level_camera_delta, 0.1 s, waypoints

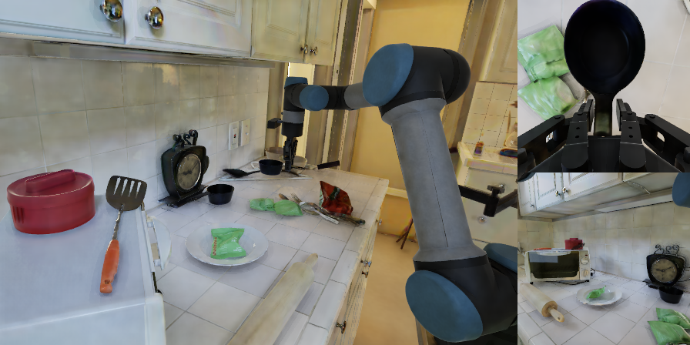R 130 333 1136, 1 100 -1, 30 1 95, 27. Camera 461, 2 31 95, 100 -6 0

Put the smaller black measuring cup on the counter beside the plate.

R500494502501500500474
